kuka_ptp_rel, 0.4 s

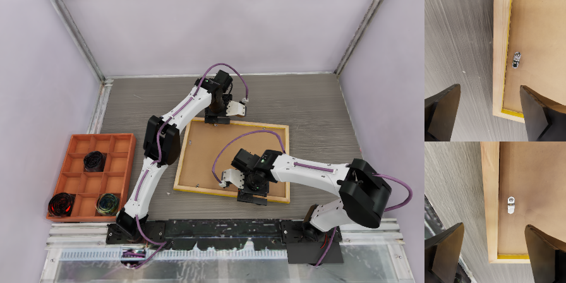R joints 55 82 48 -49 -3 -27, 128 -131 47, 1 13 -99, 99 -13 0, 68. L joints -34 143 133 -63 1 64, 468 28 65, 24 -19 -95, -96 12 -27, 69. Camera -172 15 954, 50 2 -87, -1 -100 -2

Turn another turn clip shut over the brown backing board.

R: PTP_REL {A1 0.87, A2 1.01, A3 -1.05, A4 2.04, A5 0.16, A6 1.36}
R: GRIP(68.8)
L: PTP_REL {A1 -0.58, A2 -0.75, A3 -3.48, A4 3.46, A5 -0.27, A6 0.14}
L: GRIP(69.0)
